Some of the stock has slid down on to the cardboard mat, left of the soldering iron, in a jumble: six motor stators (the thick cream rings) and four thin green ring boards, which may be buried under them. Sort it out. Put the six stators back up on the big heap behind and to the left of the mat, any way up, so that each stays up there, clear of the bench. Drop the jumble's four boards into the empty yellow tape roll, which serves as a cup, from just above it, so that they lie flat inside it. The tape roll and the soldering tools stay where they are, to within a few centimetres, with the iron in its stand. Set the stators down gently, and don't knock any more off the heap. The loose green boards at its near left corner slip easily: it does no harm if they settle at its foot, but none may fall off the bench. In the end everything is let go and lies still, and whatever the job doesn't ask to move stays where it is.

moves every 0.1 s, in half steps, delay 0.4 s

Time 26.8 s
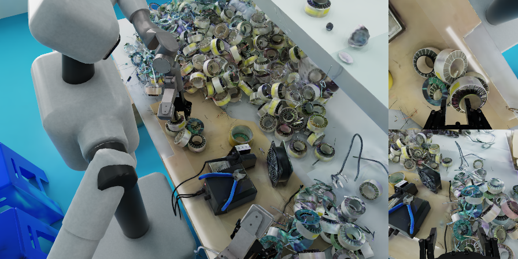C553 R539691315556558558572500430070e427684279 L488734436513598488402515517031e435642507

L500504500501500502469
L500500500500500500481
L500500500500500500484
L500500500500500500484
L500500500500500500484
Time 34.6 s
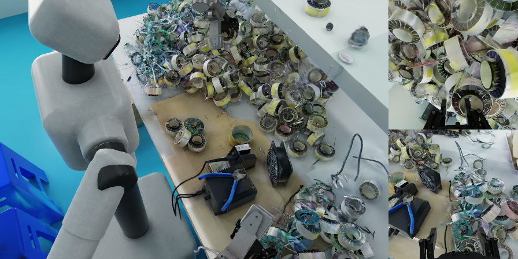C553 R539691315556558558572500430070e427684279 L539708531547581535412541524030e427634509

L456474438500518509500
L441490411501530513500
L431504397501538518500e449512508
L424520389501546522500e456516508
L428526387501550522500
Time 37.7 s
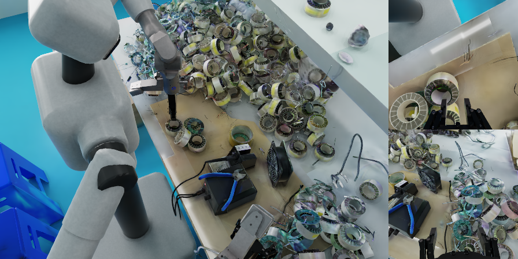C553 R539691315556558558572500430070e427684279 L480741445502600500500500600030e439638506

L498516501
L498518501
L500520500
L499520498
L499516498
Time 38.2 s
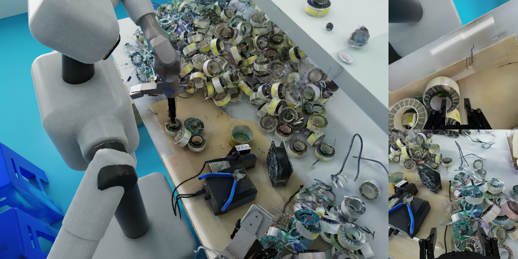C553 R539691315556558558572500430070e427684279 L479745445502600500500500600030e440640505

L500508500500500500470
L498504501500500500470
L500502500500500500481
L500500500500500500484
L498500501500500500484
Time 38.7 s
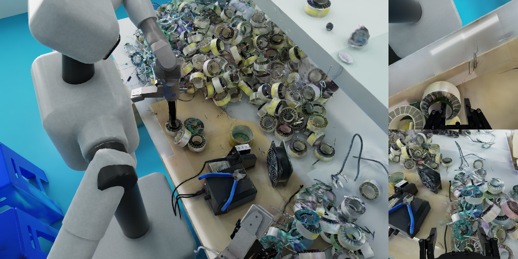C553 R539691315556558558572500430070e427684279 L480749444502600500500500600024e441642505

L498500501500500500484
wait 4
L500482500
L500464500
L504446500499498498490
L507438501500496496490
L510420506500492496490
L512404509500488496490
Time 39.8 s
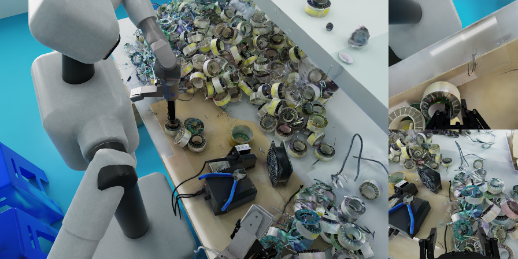C553 R539691315556558558572500430070e427684279 L479748445501600500500500600017e440641505

L519384526501484493490
L520370537502480492490
L528370558504476491490
L529376573503474489490
L534390593501470490490
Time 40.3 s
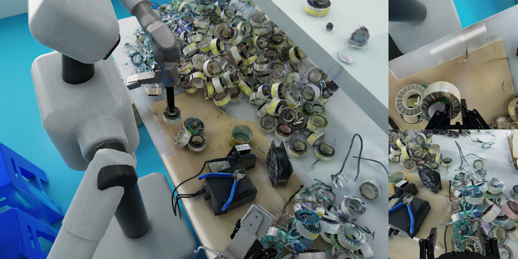C553 R539691315556558558572500430070e427684279 L478730447500600500492500600017e432633507

L537402603501468490490e432470497
L537424617502466492490e444464490
L535438629502466492490
L534456635503466494490
L533470637503466494490e484490495
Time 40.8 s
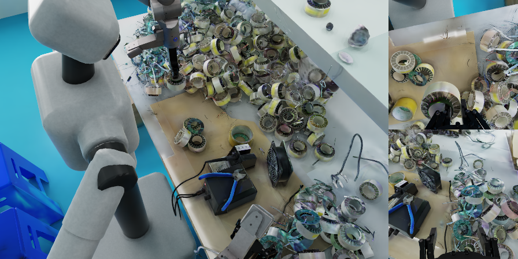C553 R539691315556558558572500430070e427684279 L482701464504600502470499595017e415623509

L533490637502468495490
L532502636502468495490
L530524632500470496490
L528538629500472496490
L523552606501478497490
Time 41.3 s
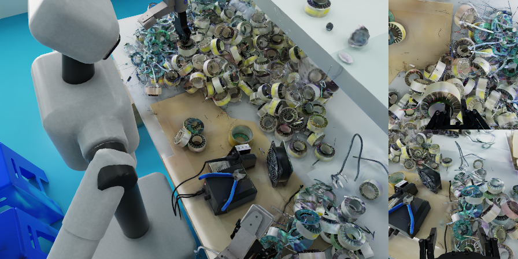C553 R539691315556558558572500430070e427684279 L490691496507600506445499583017e407619507

L519558583502482499490
L515554551499488498490
L511548533499492498490
L508538514
L505530504e504526507
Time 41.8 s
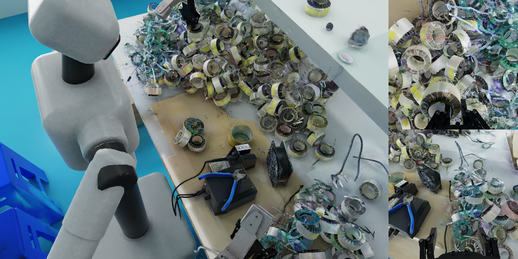C553 R539691315556558558572500430070e427684279 L496699526509599509427501568017e411623509

L506514499e501520506
L505502497
L506494499
L506494499
L506494499
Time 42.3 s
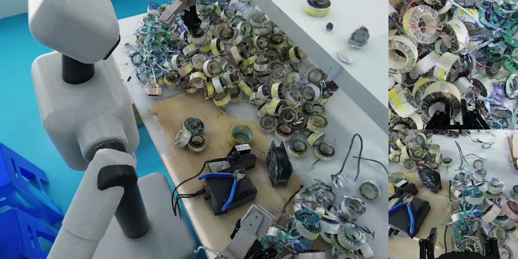C553 R539691315556558558572500430070e427684279 L497710533509599510424500565017e415628510

L506494499
L504496500
L503496501
hold
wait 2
L502502499
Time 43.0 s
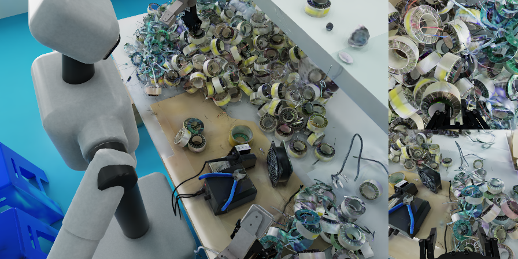C553 R539691315556558558572500430070e427684279 L498710532509599509424501565017e415629510

L501504497
L501506497
L500508496
L500510496
L499510498
L499510498
L499510498
L499510498
L499510498
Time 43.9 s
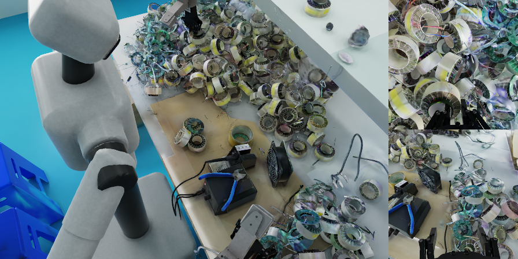C553 R539691315556558558572500430070e427684279 L498711532510599509424501565017e415630510

L499512498
L500500500
L500500500500500500490
hold
hold
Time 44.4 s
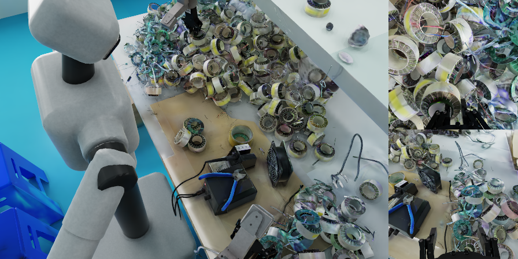C553 R539691315556558558572500430070e427684279 L499712532510599509424502565017e415630511

L499502498500500500515
L499502498500500500515
L499502498500500500512
L498502501
hold
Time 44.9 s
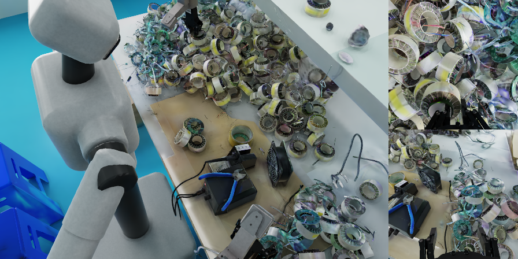C553 R539691315556558558572500430070e427684279 L499712532510599510424502565017e415630511

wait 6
L497482499
L495464496
L499452489
L499452482
L498466451501504502500
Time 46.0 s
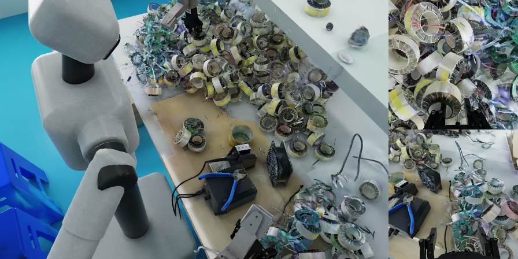C553 R539691315556558558572500430070e427684279 L499712532510599510424502565030e415630511

L500480422500504504500
L500504390499506507500
L501518374502508508500
L497532364501510511500
L496538365500510512500
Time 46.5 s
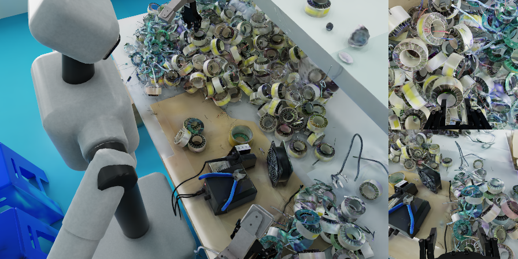C553 R539691315556558558572500430070e427684279 L498703526509599509424501565030e413626510

L497546367501510513495
L497548367501512513495
L497550367501512513500
L498552368501510513500
L498556368500510512500
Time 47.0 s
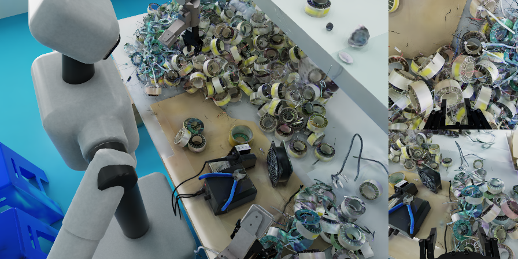C553 R539691315556558558572500430070e427684279 L498709495502600509427495568029e420623507

L496558369500510512500
L493556380500510509500e596500438
L497552392500508509500e588502432
L497544421502506508500
L499538436500504504500
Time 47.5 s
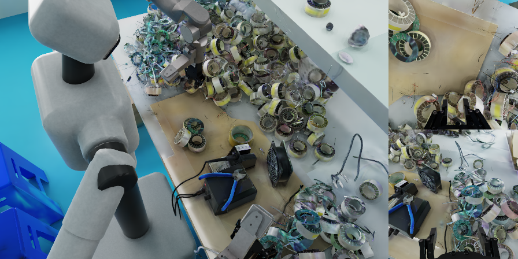C553 R539691315556558558572500430070e427684279 L498722463492599510432488572026e441622499

L498530455
L497528470e527502471
L498518485e516494480
L499506498
hold
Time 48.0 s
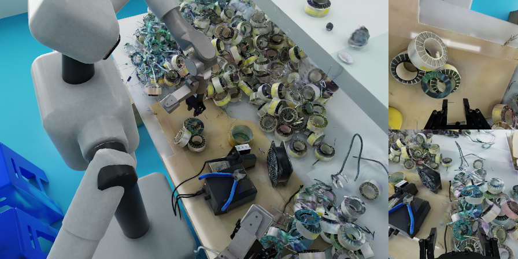C553 R539691315556558558572500430070e427684279 L497733442487599510436484575026e458624487

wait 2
L501502502
L501504502503500501500
L500504500
L497506499
L496508500
L497510502e503496494
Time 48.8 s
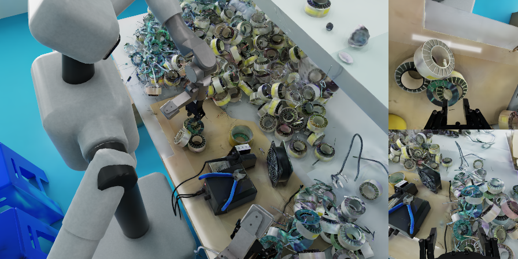C553 R539691315556558558572500430070e427684279 L497737439487599510436484575026e461624484

L498508501e503496494
L499506503
L498506501
L497508499
L497510499
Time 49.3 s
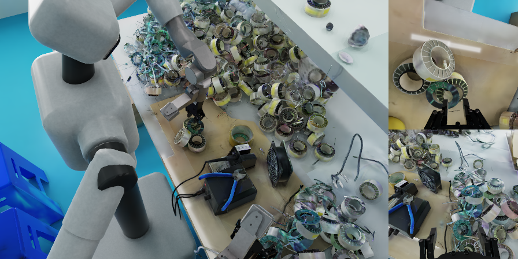C553 R539691315556558558572500430070e427684279 L497738439487599511436483575026e462624483

L497510499
L498508501
L498508501
L498508501
L496510500
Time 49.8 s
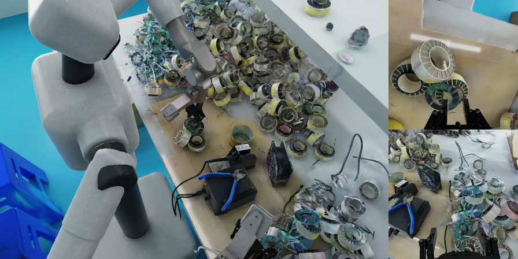C553 R539691315556558558572500430070e427684279 L497740439487599511436483575026e463624482

L496510500
L496508500
L497508499
L497508499
L498510501
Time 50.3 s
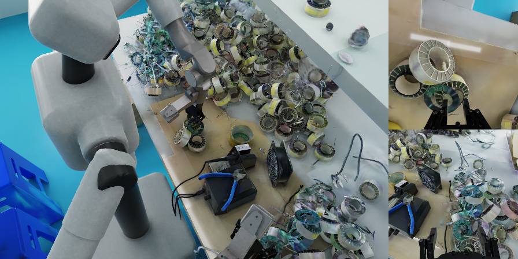C553 R539691315556558558572500430070e427684279 L497741440487599511436483575026e463625482

L498508501e499514507
L497508499500502500494e499514507
L498506497500500500494
L499504498500500500488
L499502498498500501488
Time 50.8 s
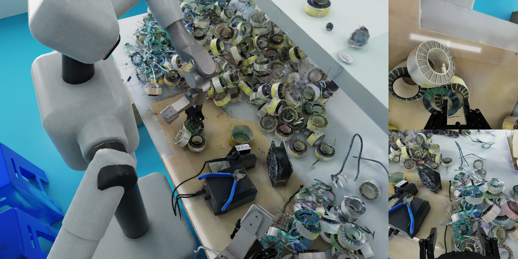C553 R539691315556558558572500430070e427684279 L496743440487598511437483575026e463626482

L499502498498500501490
L499502498500500500491
L499502498500500500495
L500500500500500500495
L500500500500500500495
